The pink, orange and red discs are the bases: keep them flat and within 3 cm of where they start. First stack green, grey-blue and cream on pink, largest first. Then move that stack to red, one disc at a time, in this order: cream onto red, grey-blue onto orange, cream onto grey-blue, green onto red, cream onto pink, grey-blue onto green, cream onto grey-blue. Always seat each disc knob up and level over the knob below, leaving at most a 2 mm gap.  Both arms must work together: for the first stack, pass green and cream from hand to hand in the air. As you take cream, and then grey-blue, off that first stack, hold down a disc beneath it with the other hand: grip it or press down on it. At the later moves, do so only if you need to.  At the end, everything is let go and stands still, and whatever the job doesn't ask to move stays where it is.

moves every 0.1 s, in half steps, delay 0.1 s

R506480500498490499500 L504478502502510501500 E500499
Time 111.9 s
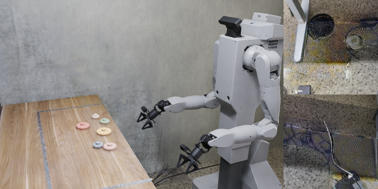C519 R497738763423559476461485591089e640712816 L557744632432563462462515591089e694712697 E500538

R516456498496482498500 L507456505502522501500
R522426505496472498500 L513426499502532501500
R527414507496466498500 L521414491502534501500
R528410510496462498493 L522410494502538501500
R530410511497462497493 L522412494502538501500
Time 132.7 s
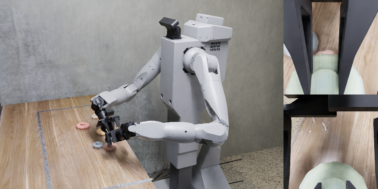C519 R462694640546558432417500444021e480684773 L461697640454557568583500556089e594681615 E500538

L492502508500498500460
L497502501500498500460
L500502500501500498460
L500502500501500498460
L501500498500500500460
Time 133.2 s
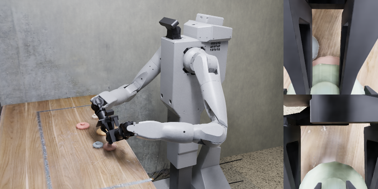C519 R462694639545558432417500444021e480684773 L460698642453557568582500557065e593682616 E500538

L501500498500498500460
R500500500500498500515
R500500500500498500515
R500498500500500500511
hold
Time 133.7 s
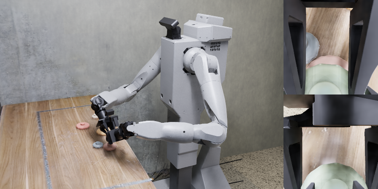C519 R462694639546558432417500444033e480684774 L460698642453557567582500557065e592682616 E500538

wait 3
R484496523
R467490547
R455488566 L499508502
R444486572 L498516506
R450488566 L497520507
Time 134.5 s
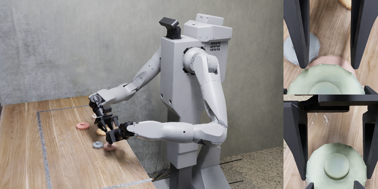C519 R457692647546558433417500444034e478683779 L460698642453557567582500557065e593682616 E500538

R460488559 L496522509
R465488552 L498522510
R469488543 L498518510
R474492537 L499516508
R482492527 L500512506
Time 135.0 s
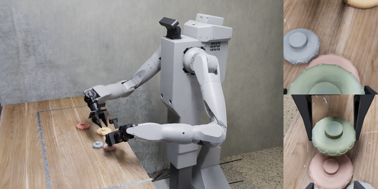C519 R448690659546558433417500444034e475681788 L459702643452557567582501558065e592683617 E500538

R487492521 L500506504
R488494519 L500504504
R489494517 L500502504
R487494516 L500502504
R489494515
